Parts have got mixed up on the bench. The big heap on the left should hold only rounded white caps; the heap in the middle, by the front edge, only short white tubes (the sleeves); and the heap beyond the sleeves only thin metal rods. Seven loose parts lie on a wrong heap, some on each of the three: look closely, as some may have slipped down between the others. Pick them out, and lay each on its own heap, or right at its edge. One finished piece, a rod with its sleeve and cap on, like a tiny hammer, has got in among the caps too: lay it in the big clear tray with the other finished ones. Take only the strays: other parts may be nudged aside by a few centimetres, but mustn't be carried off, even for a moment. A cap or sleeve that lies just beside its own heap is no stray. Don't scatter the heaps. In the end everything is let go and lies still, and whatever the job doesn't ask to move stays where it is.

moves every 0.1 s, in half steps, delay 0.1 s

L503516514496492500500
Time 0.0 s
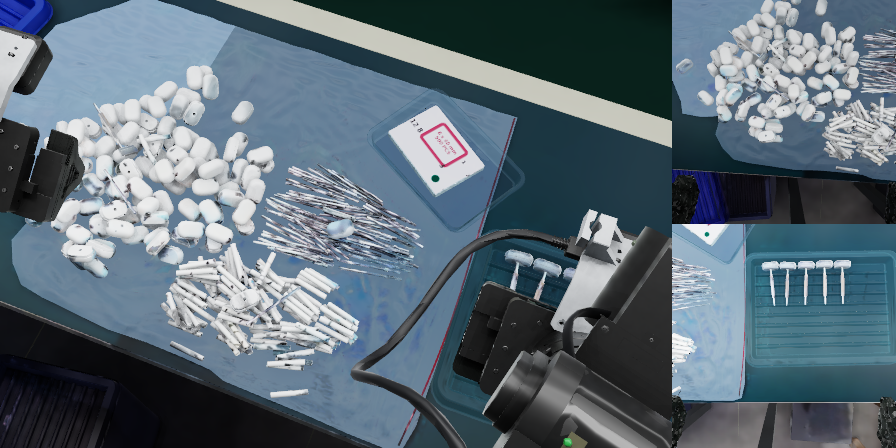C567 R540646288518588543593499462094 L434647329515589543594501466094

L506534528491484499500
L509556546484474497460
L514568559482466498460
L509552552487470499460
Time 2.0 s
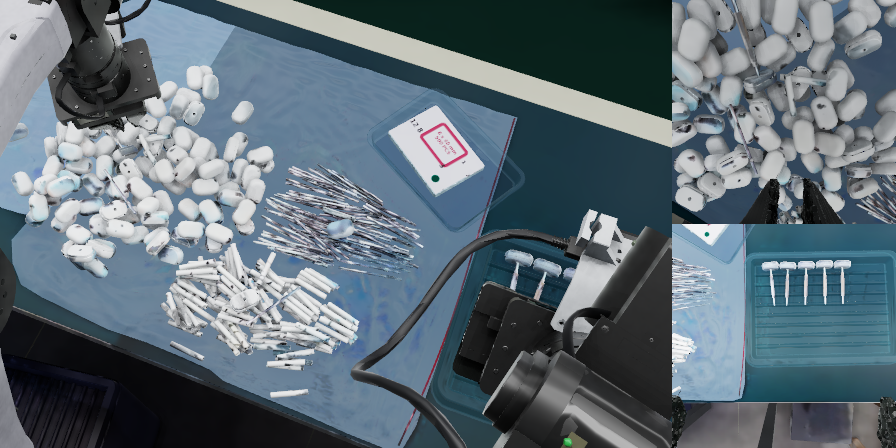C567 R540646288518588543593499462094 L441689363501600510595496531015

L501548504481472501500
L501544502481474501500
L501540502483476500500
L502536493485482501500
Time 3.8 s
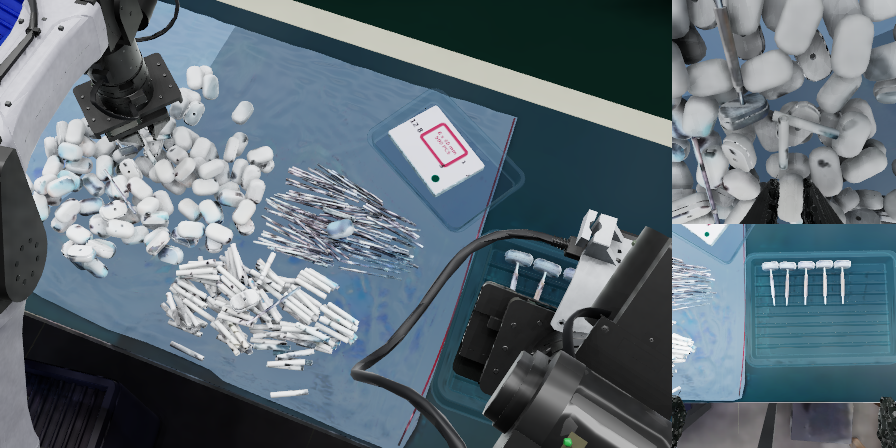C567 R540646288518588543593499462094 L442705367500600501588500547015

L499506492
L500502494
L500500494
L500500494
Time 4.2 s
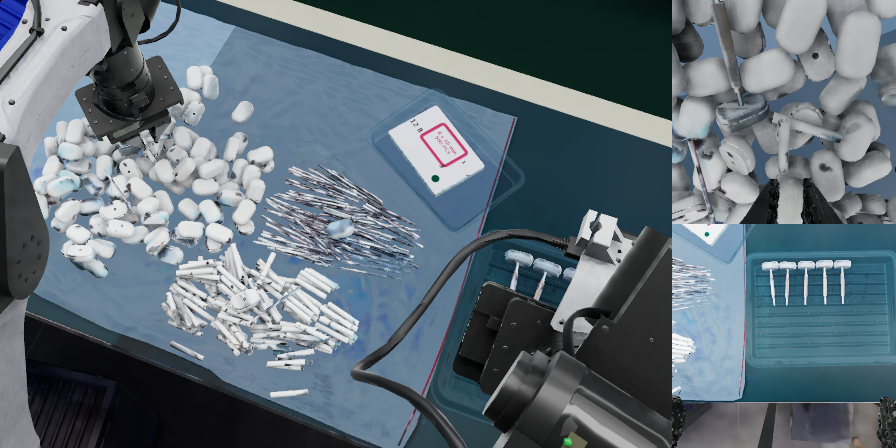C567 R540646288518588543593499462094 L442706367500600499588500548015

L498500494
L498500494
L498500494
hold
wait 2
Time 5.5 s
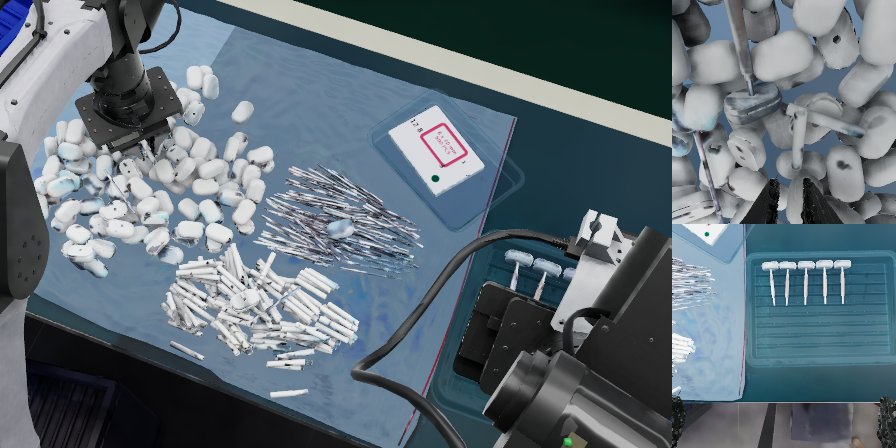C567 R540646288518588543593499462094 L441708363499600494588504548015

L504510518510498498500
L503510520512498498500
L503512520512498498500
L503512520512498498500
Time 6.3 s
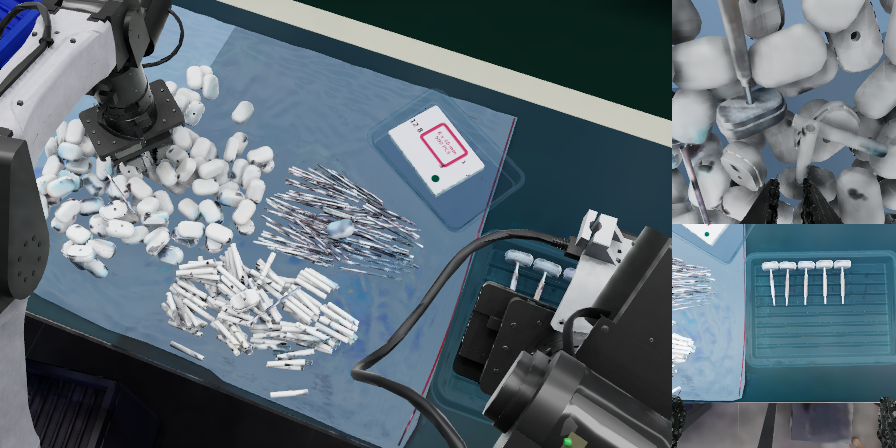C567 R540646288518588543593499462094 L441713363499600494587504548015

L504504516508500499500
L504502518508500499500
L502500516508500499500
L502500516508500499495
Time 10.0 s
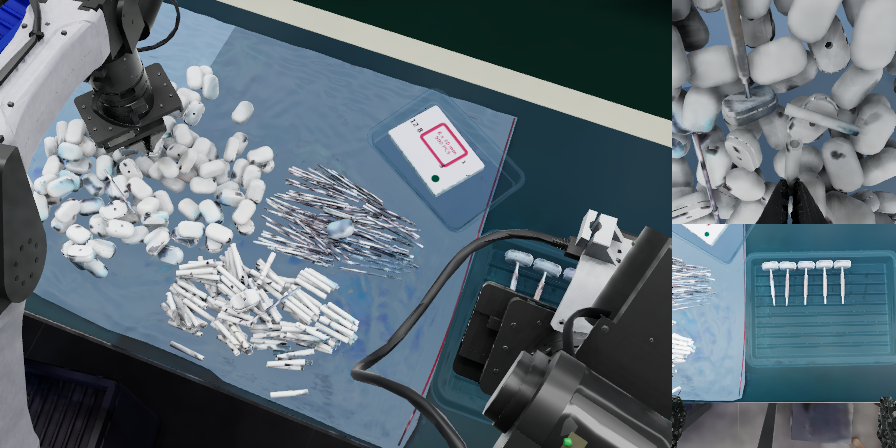C567 R540646288518588543593499462094 L442704364500600499588501548005

L532480420487550500500
L535500406482556503500
L532516403480558503500
L529520406480558503500
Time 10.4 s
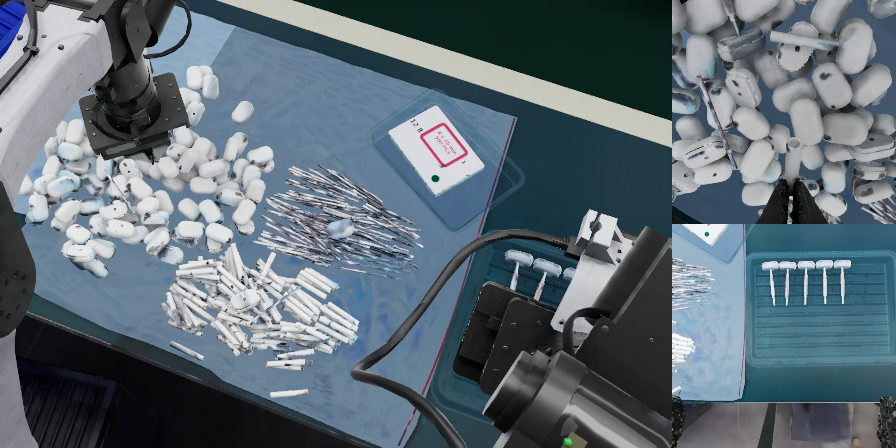C567 R540646288518588543593499462094 L447699355500600498595501530005

L527518407482558503500
L528516410484558502500
L528516410484558502500
L528516410483558500500
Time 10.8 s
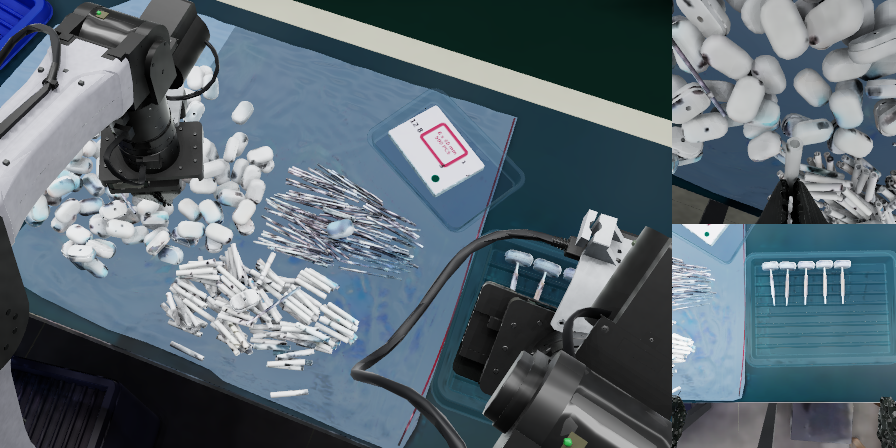C567 R540646288518588543593499462094 L453699341497600492600503501005

L526516411482558503500
L524518410482558503500
L524524410482558503500
L518532412482556503500
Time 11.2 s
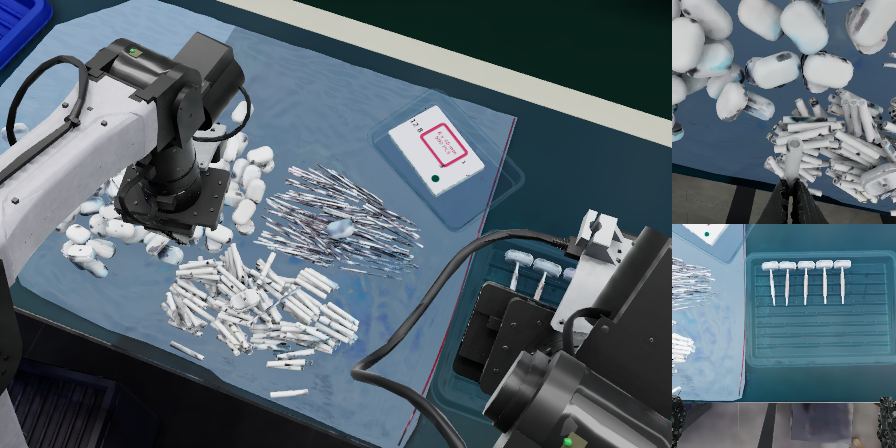C567 R540646288518588543593499462094 L458699329494599489597503475005

L510530436484542502500
L507540455485536501500
L503546469488530502500
L504552471490530502500
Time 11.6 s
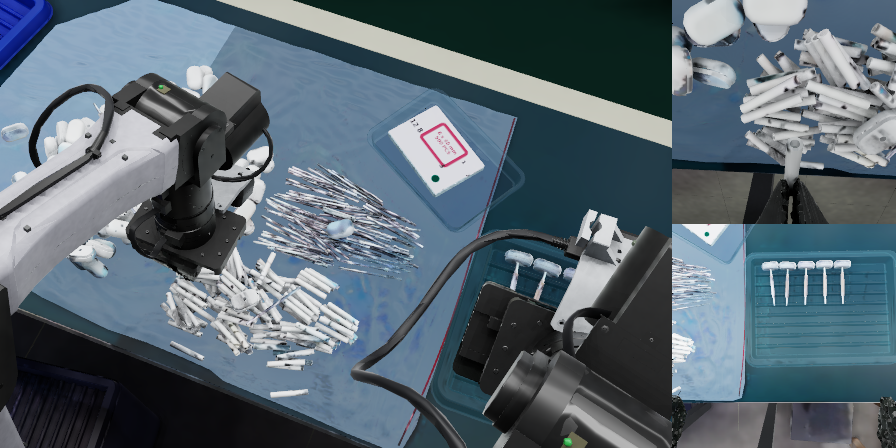C567 R540646288518588543593499462094 L459702321491598484591502459005

L506552476492528501500
L505542485494522500500
L504542492496516500500
L502542495496512500500
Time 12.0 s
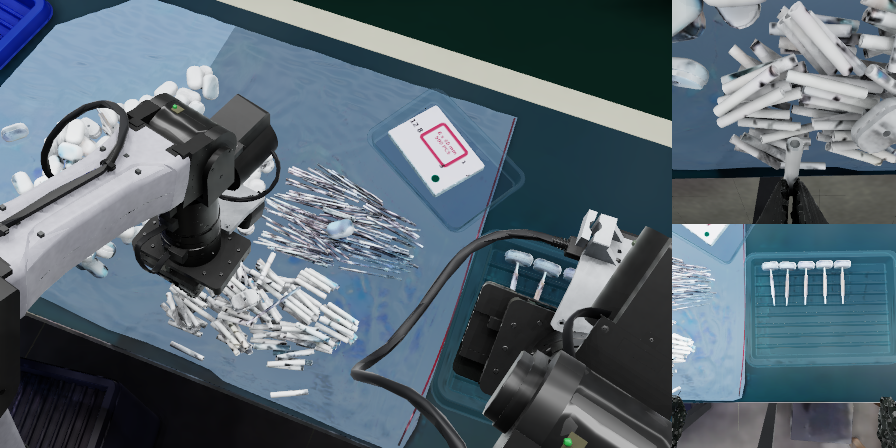C567 R540646288518588543593499462094 L460705319490598484588501452005

L501546491494510502500
L501548491494508502500
L499548492494508502500
L498550490493508503500
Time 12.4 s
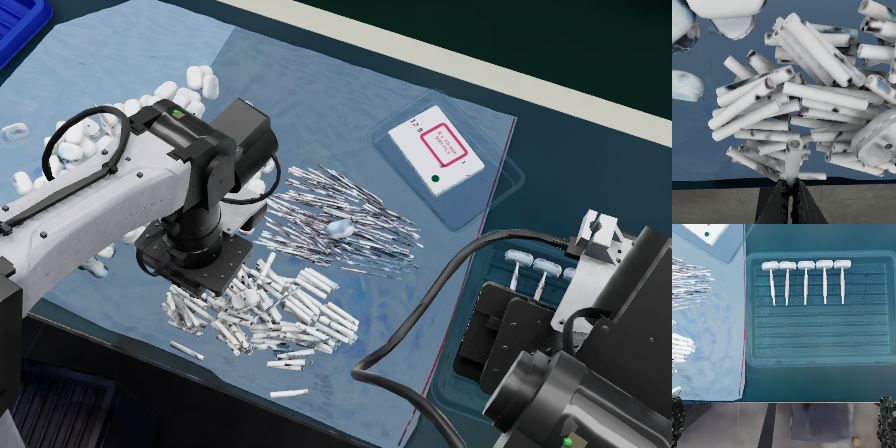C567 R540646288518588543593499462094 L461707319491598485587501451005

L498544490493508503500
L498540490493508503500
L498538488491508504500
L498538488491508505500
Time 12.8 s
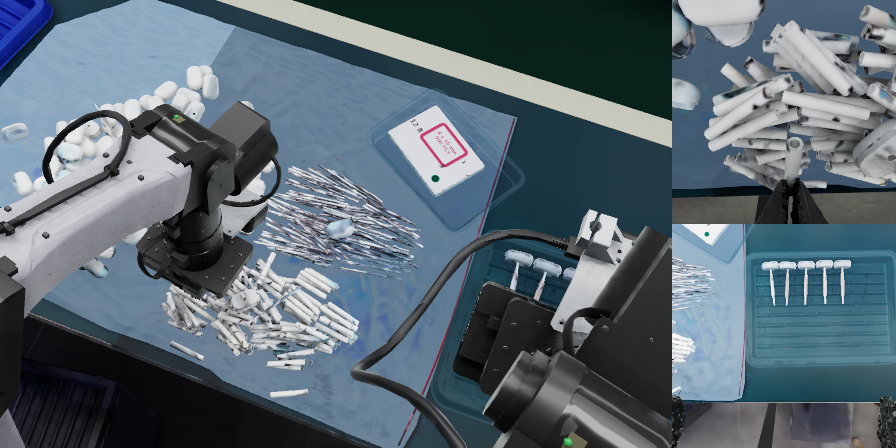C567 R540646288518588543593499462094 L461708320491599486587500451005

L497536486491508505500
L497536486491508505500
L496532489491508504500
L498520494494506502500
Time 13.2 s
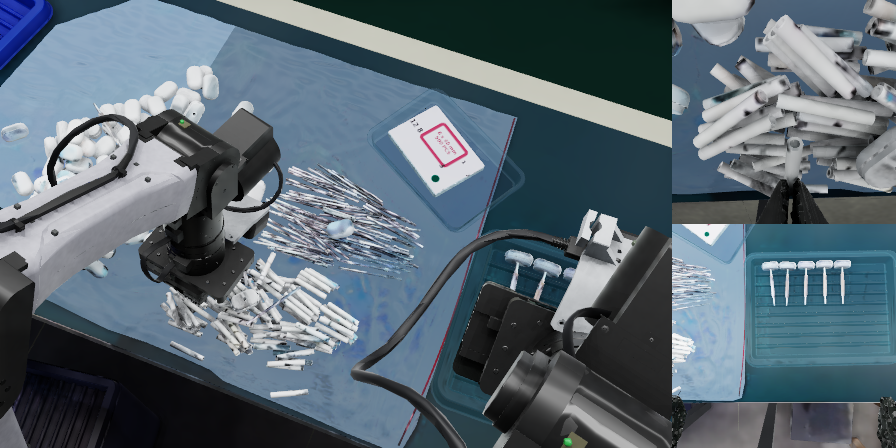C567 R540646288518588543593499462094 L460711318490598483586500449005

L499508498
hold
hold
hold
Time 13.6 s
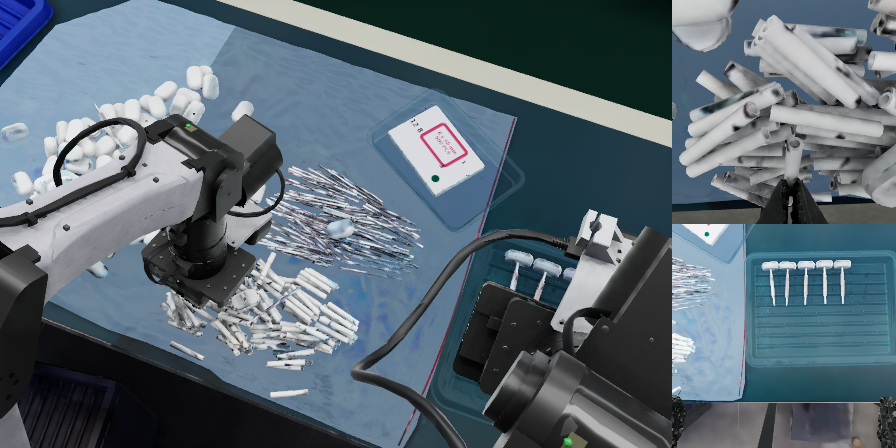C567 R540646288518588543593499462094 L460713318489598482585500447005

L499500498500498500514
L499500498500498500509
hold
hold
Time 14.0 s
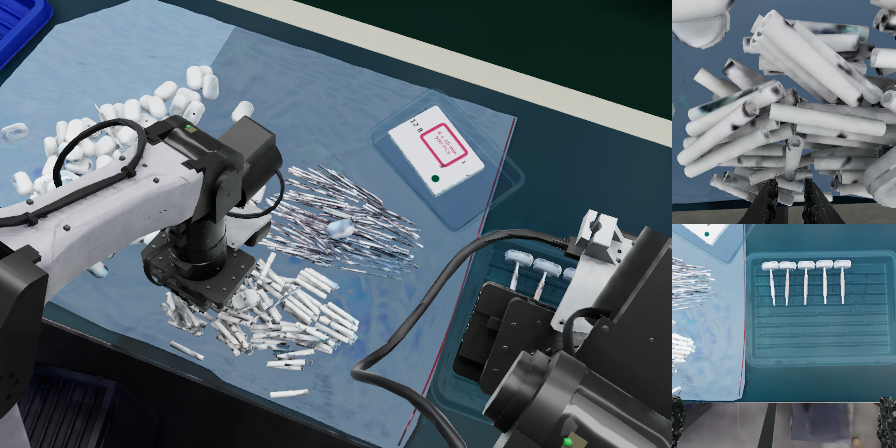C567 R540646288518588543593499462094 L460713318489598482585500447015

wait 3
L501476502
L501454502
L507436502505510496516
L511422502508522493516
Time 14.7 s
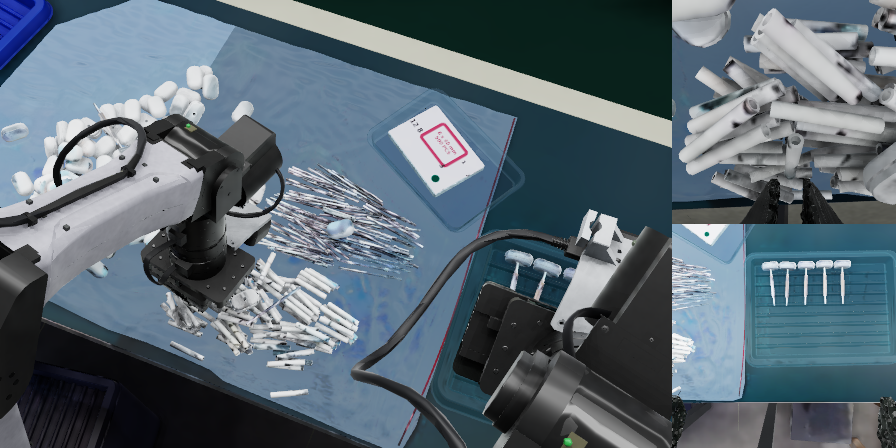C567 R540646288518588543593499462094 L461711318489598482585500447021

L525424499511534489508
L533432498514544486500
L525450499511534489500
L526464501510532492500
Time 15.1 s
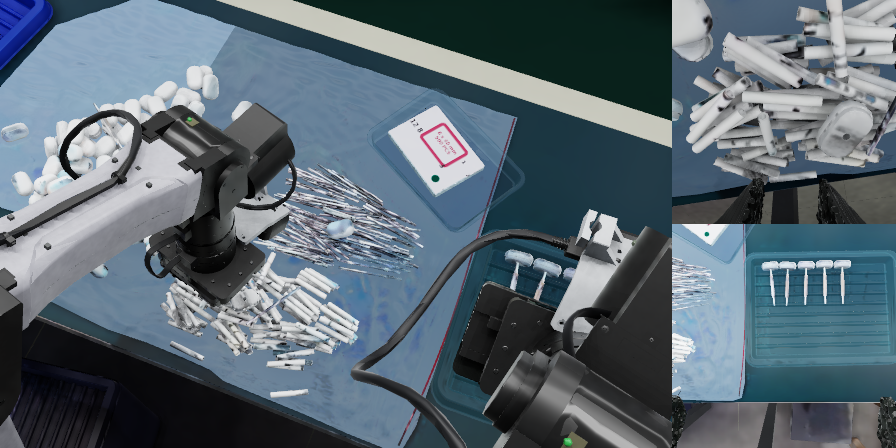C567 R540646288518588543593499462094 L466705318492599489575498434030

L528472507512530491500
L533472509513530489500
L531474514515524488500
L527478520515520488500
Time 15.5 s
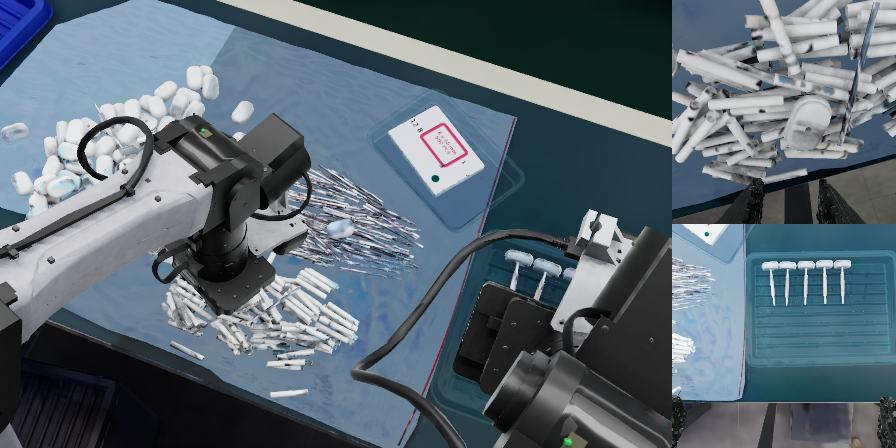C567 R540646288518588543593499462094 L468704316492599490567497426030

L525482521515516488500
L524486519515516488500
L523490517515516490500
L520496514514516491500
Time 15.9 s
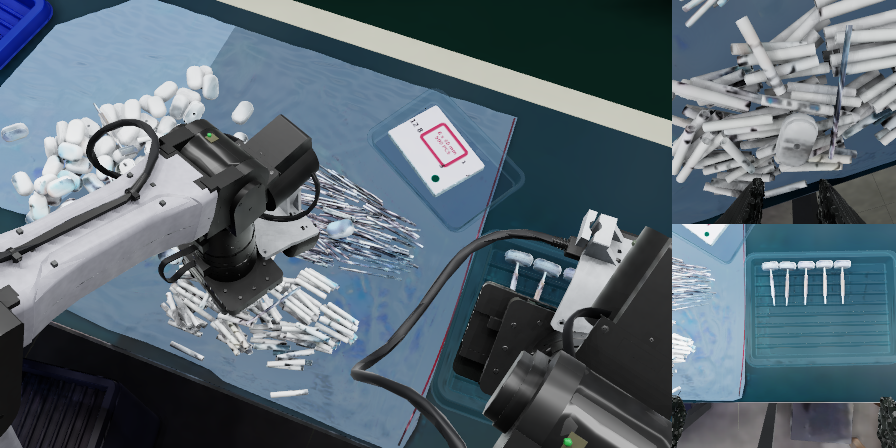C567 R540646288518588543593499462094 L471705317495600493562498422030

L515494511512514491500
L511490511511510494500
L509486512511508494500
L506484511509506495500
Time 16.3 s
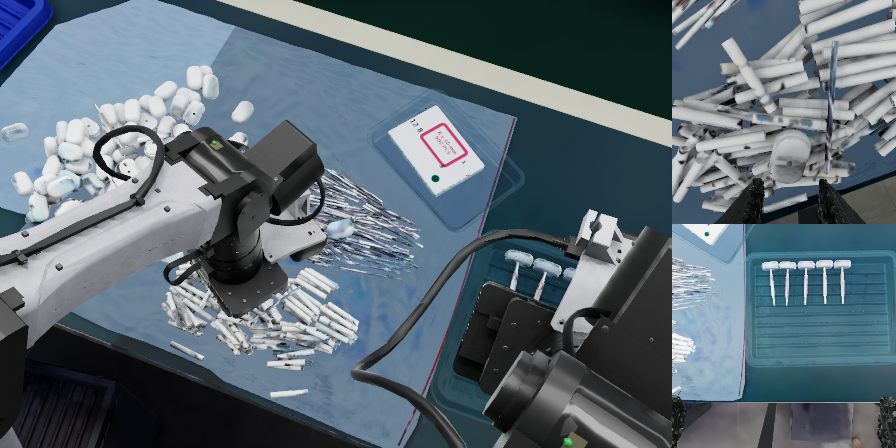C567 R540646288518588543593499462094 L472706318497600495558498419030

L504484509509504495500
L504484509509504495500
L503486507507504497500
L502490506
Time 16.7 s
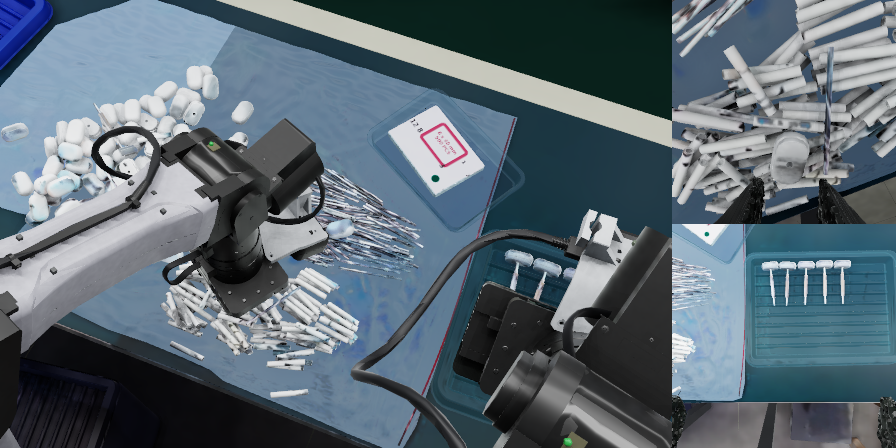C567 R540646288518588543593499462094 L473705318499600497557498418030

L501496504
hold
L500498504
L501498504
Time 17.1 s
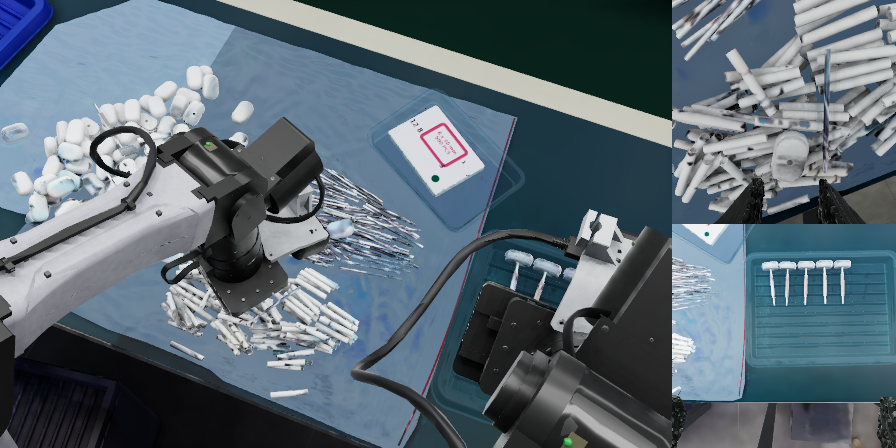C567 R540646288518588543593499462094 L473704318499600498556499417030

hold
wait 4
L500504500
L499510498499504498500
L499516498
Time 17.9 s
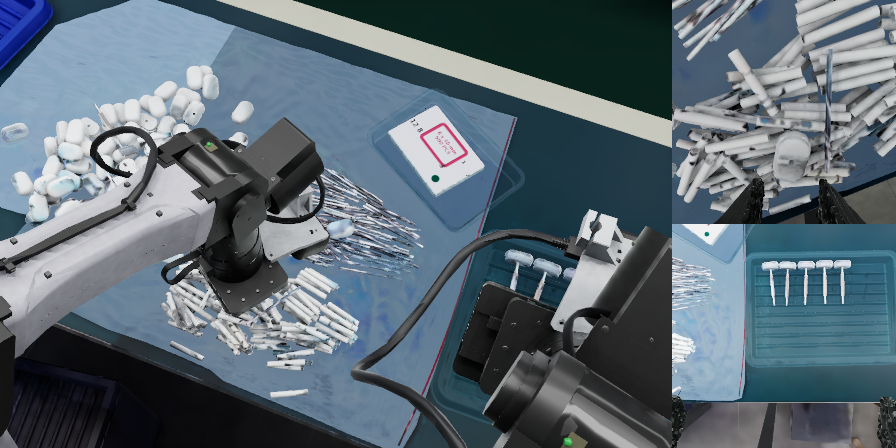C567 R540646288518588543593499462094 L473704318499600499556499417030

L496522495500506500500
L493526492
L493528492
L493526494
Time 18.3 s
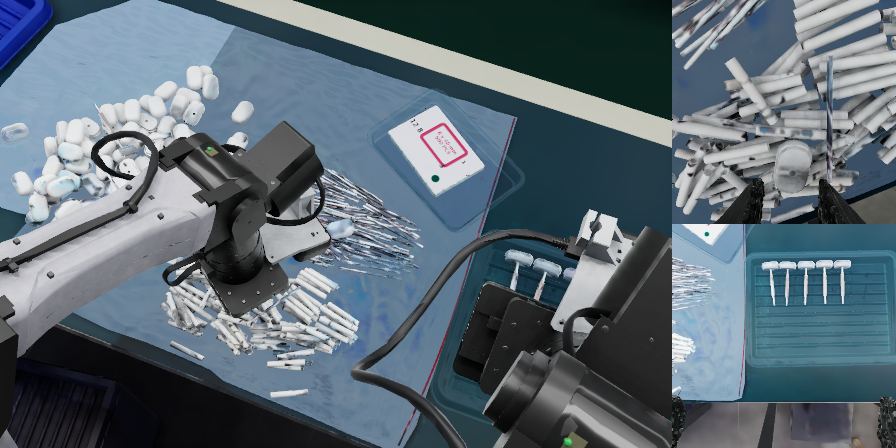C567 R540646288518588543593499462094 L473706319500600500554500416030

L495526493
L493528492
L493528494
L493528492
